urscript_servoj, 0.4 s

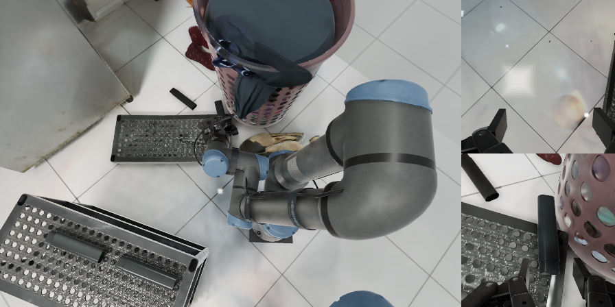R joints -98 -80 -160 -22 47 57, 200 -585 132, 0 -69 -72, -94 -26 24, 48. L joints -46 -53 -110 -84 71 39, 373 297 488, 48 1 -88, 0 -100 -1, 88. Camera 149 -203 999, 1 -30 -95, -100 -3 0
servoj([-1.7167, -1.3925, -2.7958, -0.3770, 0.8140, 0.9972]) # right
rq_move(117) # right
servoj([-0.8035, -0.9317, -1.9227, -1.4743, 1.2412, 0.6894]) # left
rq_move(0) # left

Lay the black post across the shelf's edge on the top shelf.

servoj([-1.8781, -1.9370, -2.7770, 0.3340, 0.8166, 0.7466]) # right
rq_move(116) # right
